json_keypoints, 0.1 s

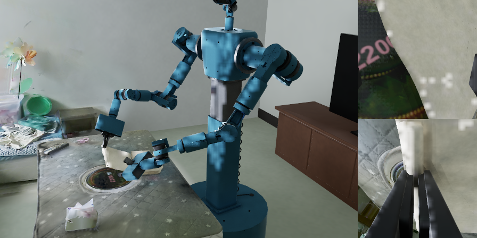R 632 -205 90, 48 44 -76, -87 24 -42, 3. L 620 34 59, 26 -86 -44, -81 -44 38, 71. Base. Camera 1183 1497 877, -48 -81 -34, -86 51 0
{"right": {"points": [574.0, -257.8, 181.0, 642.2, -207.9, 95.0, 622.2, -202.4, 85.4]}, "left": {"points": [589.0, 136.9, 111.5, 583.1, 13.7, 75.9, 656.8, 53.7, 41.1]}, "base": [0.0, 0.0, 0.000]}

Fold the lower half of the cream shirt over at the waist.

{"right": {"points": [556.0, -253.4, 190.9, 631.9, -205.4, 110.8, 615.4, -200.9, 100.4]}, "left": {"points": [588.9, 136.8, 111.6, 582.6, 13.4, 76.1, 657.3, 54.0, 41.0]}}
